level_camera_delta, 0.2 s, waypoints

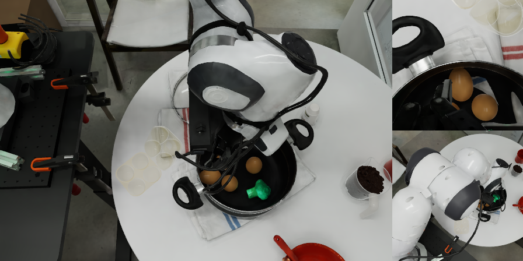R 14 619 272, -37 93 -1, -2 1 100, 74. Camera 765, -2 89 46, 100 2 0

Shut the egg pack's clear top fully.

R478494511488527507499
